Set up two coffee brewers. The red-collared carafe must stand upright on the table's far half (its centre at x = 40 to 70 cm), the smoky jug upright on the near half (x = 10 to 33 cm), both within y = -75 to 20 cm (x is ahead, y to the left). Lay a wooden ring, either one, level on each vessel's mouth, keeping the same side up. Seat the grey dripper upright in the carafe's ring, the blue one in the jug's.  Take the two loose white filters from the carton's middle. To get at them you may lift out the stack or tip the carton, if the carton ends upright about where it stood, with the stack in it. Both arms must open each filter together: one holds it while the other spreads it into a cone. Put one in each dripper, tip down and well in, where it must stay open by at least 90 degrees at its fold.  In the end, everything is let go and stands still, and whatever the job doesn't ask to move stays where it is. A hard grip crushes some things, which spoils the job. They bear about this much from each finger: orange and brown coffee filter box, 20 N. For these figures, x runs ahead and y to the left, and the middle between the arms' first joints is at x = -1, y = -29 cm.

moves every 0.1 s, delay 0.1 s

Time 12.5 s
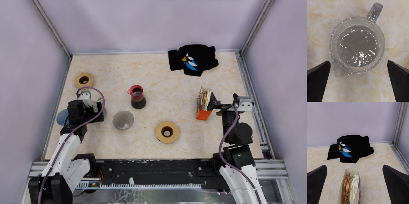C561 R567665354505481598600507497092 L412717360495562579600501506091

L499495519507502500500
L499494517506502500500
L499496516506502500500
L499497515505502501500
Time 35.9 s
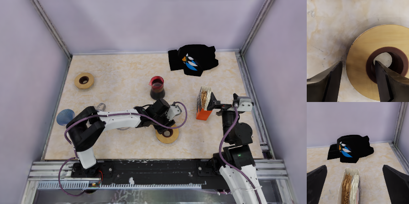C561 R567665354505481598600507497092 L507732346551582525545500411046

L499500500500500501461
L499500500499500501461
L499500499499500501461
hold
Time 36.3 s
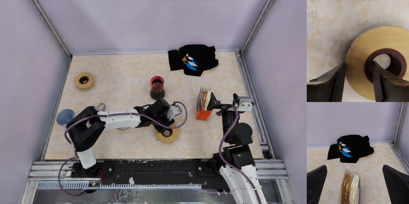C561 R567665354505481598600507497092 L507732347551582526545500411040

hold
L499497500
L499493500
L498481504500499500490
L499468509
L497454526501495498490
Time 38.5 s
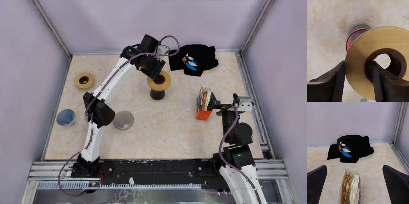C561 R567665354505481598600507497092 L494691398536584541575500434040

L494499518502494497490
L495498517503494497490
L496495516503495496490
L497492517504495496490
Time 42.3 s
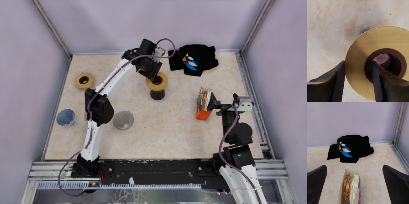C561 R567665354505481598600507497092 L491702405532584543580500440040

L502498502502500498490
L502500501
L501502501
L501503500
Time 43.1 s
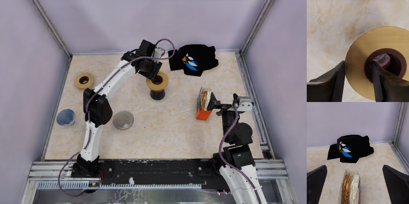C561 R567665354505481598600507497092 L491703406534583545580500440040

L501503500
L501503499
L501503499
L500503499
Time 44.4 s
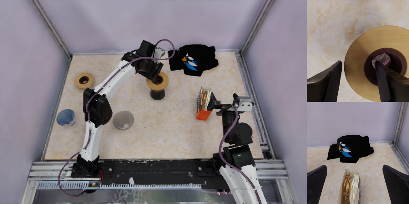C561 R567665354505481598600507497092 L491703406534583545580499440054

hold
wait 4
L498487498
L495475495
L492463492
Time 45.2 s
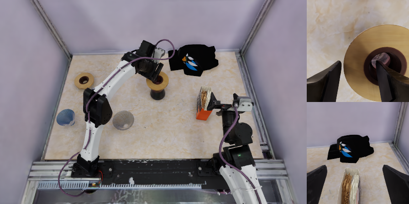C561 R567665354505481598600507497092 L491703405534583545580499440055

L489459491500499500500
L475467493499496501500
L462476496497492502500
L462487498496492502500
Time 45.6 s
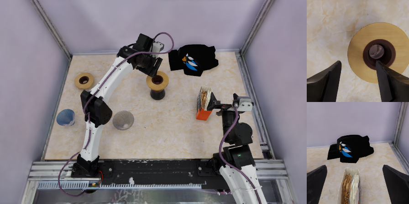C561 R567665354505481598600507497092 L489692405535582546581499441055

L457489502497490502500
L457489503499489501500
L454489504500488500500
L463491502500490500500
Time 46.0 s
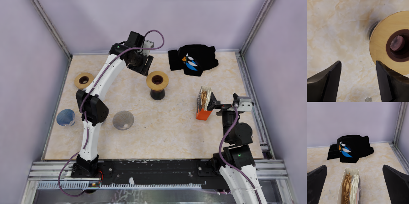C561 R567665354505481598600507497092 L477693406528585545586498449055

L463495506501490500500
L463500508501490500500
L458506508500488501500
L467501508501491500500
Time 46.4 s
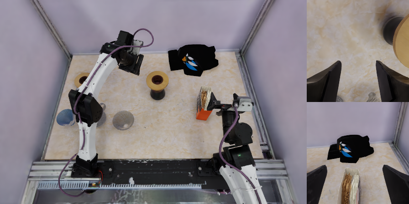C561 R567665354505481598600507497092 L466694407523586544591497458055

L465500510503490500500
L464501510503490500500
L459505510502489501500
L467501510503491501500
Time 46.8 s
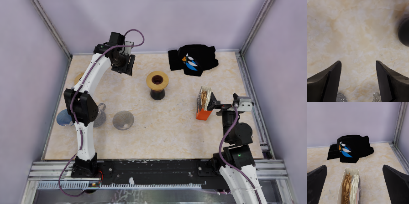C561 R567665354505481598600507497092 L455698409519588544595496468055

L464502511503490501500
L464505510502490501500
L458508510501488502500
L466504508502490502500
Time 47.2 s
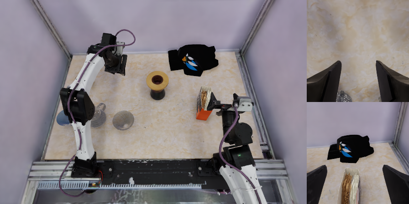C561 R567665354505481598600507497092 L445702412514588545597496477055

L463506509502489502500
L463511509500490502500
L457513510500488502500
L465512509500490502500
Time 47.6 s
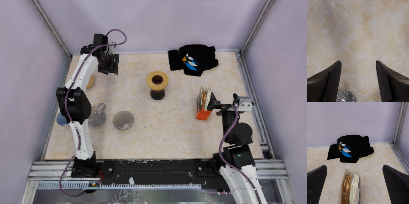C561 R567665354505481598600507497092 L434703414510588546599496487055

L463517510499490502500
L463523509497490503500
L458528510496489503500
L466524509497490503500
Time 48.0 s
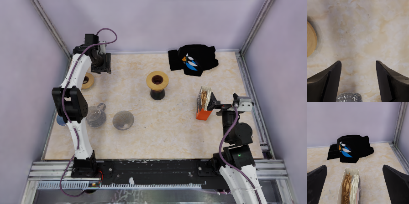C561 R567665354505481598600507497092 L424706417505588546600496496055

L462520511498489503500
L461515513500489503500
L458515515500489503500
L464513513500490503500
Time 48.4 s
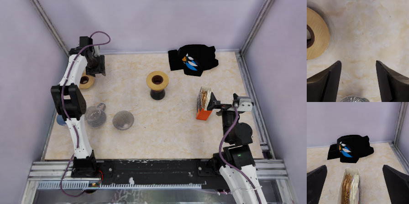C561 R567665354505481598600507497092 L413712418501590543600496506055

L466513511499491503500
L472510509499492503500
L475509509500493503500
L477509505499494502500
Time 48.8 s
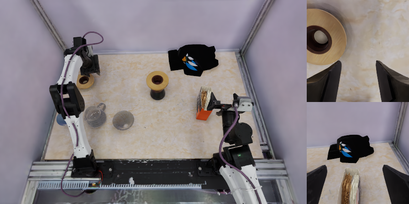C561 R567665354505481598600507497092 L404715422497590543599497515055

L478510502498494502500
L481508503498495502500
L484507503498495503500
L486507502498496503500
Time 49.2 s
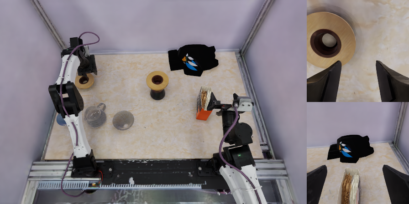C561 R567665354505481598600507497092 L399717423495590543598497519055

L486508500497496503500
L485508499497496502500
L486507499497496502500
L488507498497497502500
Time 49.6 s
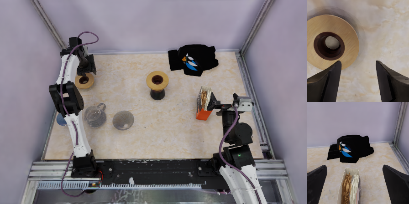C561 R567665354505481598600507497092 L397718424494590542598497521055

L491505498498498502500
L494505498498498502500
L494505498498498502500
L494505498498498502500
L494505498498499502500
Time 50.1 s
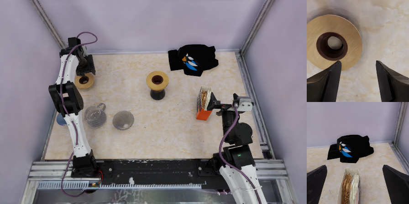C561 R567665354505481598600507497092 L396718424493591542597497523055

L495504498
L497501499
hold
L500498501
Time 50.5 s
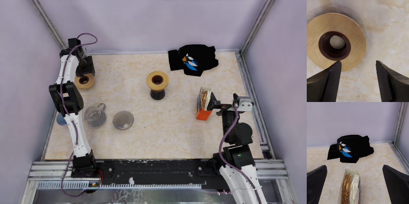C561 R567665354505481598600507497092 L395720423491591540597499524055

hold
hold
hold
L498510502500500500507
L495518504500500500507
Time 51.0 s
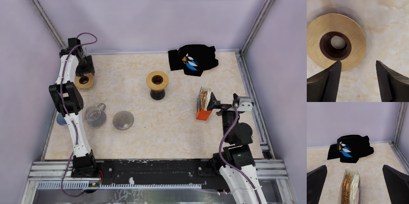C561 R567665354505481598600507497092 L395719423491591540597499524056

L495519504500500500506
L495524504
L497525503
L498525503
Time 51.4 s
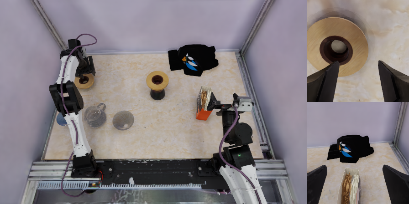C561 R567665354505481598600507497092 L393722425491591540597499525062

L499521503
L499518502
L499517502
L499517501
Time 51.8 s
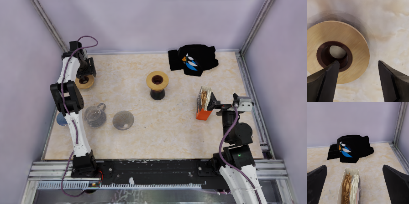C561 R567665354505481598600507497092 L393726426491591540597499525062

L499519501
L500521500
L499519500
L499515499
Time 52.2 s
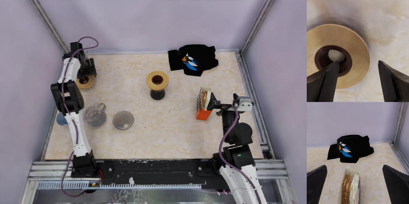C561 R567665354505481598600507497092 L393729426490591541597499525062

L500512499
L500510498
L500510498
L500510498
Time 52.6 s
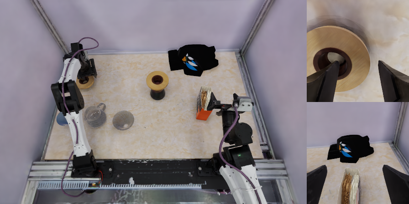C561 R567665354505481598600507497092 L393730427490591541597499525062

L500508498
L500504499
L500502500
hold
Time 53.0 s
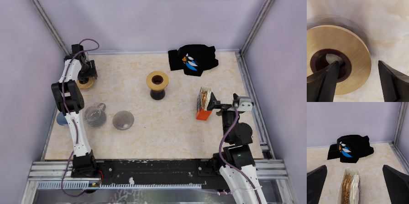C561 R567665354505481598600507497092 L393732426491591540597499525062

hold
hold
hold
L500499500500500500460
L500499500500500500460
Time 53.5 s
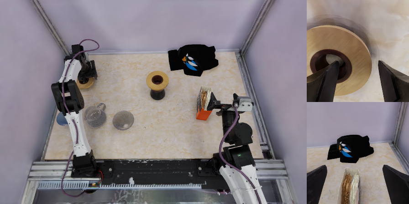C561 R567665354505481598600507497092 L393732426491591540597499524057

L500499500500500500460
L500499499500500500461
L500499499500500500461
L500499499500500500461
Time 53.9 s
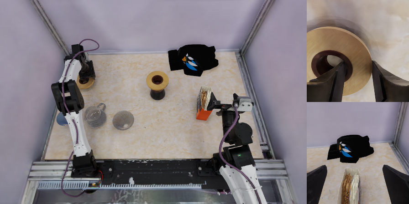C561 R567665354505481598600507497092 L393732426490591541597500524040

L501500499
L501500498
L500496498
L500493498
L502483494
L504472490
L510466478499502500490
L515460467
L518455465502503500490
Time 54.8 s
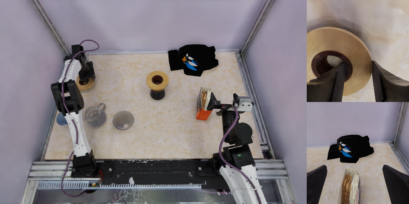C561 R567665354505481598600507497092 L393732422491593537597500524040

L519450467506504500490
L521451472507505501490
L524457471507505501490
L525461473507506501490
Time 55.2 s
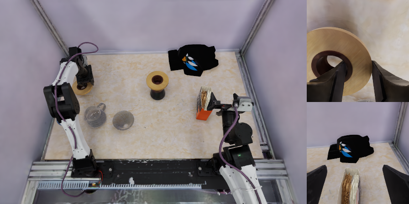C561 R567665354505481598600507497092 L397723409491593535597500523040

L525463472507506500490
L523463472507505500490
L523463472507505500490
L523463470506505500490
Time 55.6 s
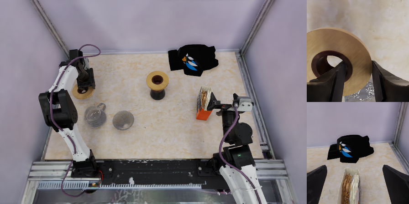C561 R567665354505481598600507497092 L403716397493593536598500519040

L524466468505505500490
L524469465504505500490
L524472461503505500490
L523474461502504500490
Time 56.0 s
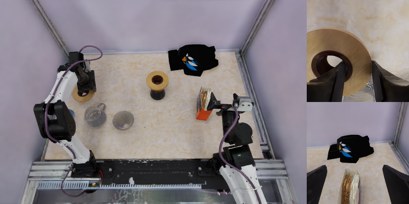C561 R567665354505481598600507497092 L409708387494592540599500515040

L523477460502504500490
L522481459502503500490
L521486460501503500490
L515489471
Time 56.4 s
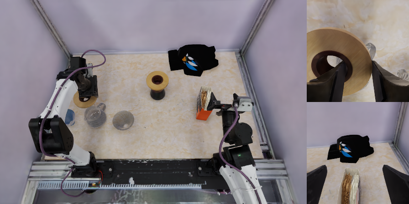C561 R567665354505481598600507497092 L415703375497591541600499509040

L512494478
L510499481
L510502480500500500490
L509499483
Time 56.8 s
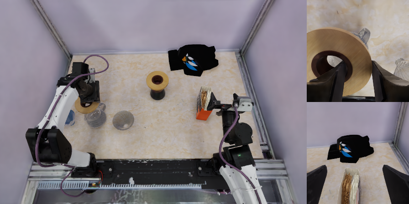C561 R567665354505481598600507497092 L419702367498592540600499507040

L507496488503500500490
L507497490
L507497491
L506497493
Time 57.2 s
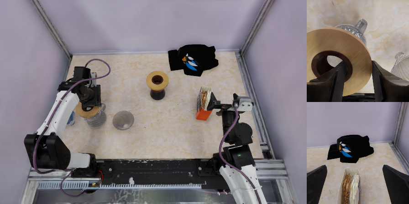C561 R567665354505481598600507497092 L421703363499592539600499506040

L506497493503499501490
L505497494503499501490
L504496497503500501490
L503495500503499501490
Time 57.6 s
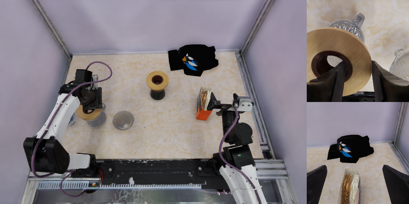C561 R567665354505481598600507497092 L422704360499592539600499505040

L502494502503499501490
L502494502503499501490
L502495502503499501490
L502495502503499501490
L501495502503499500490
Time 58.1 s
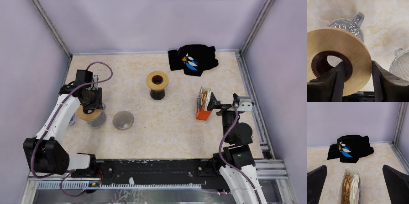C561 R567665354505481598600507497092 L422704360499592539600499505040

L500495502
L500497502
L500499502
L500500502
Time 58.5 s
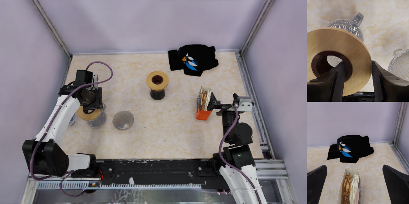C561 R567665354505481598600507497092 L423703360498591541600499506040

hold
hold
hold
hold
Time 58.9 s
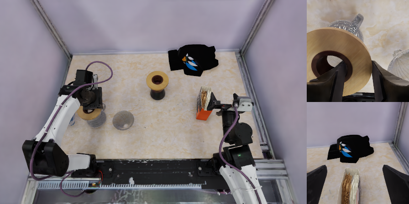C561 R567665354505481598600507497092 L423703360498591542600499506040

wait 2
L499508501
L499515501
L499518501
L499517501
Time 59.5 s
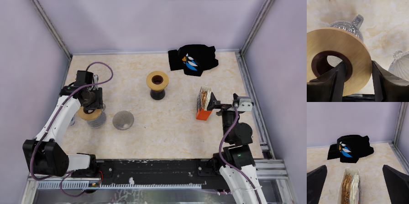C561 R567665354505481598600507497092 L423705360498591541600499506040

L500513503
L500509504
L500508503
L499509502
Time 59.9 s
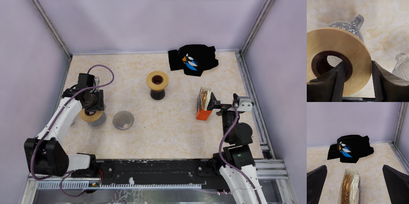C561 R567665354505481598600507497092 L423709360498591542600499506040

L499509501
L499511500
L499511501
L499510501
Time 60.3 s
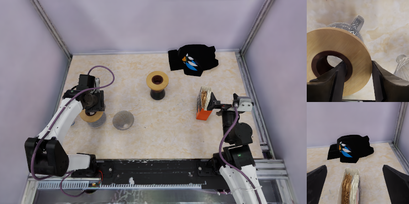C561 R567665354505481598600507497092 L423711361498591542600499506040

L499508500
L500505501
L500504500
L499504500
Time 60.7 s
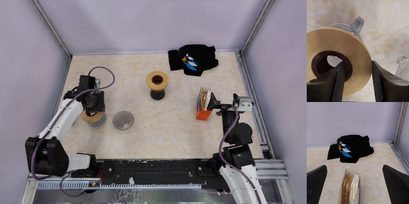C561 R567665354505481598600507497092 L423712361498590543600499506040

L499505500
L499505499
L500504499
L500504499
L500504499
L500504499
L500504498
L501503498
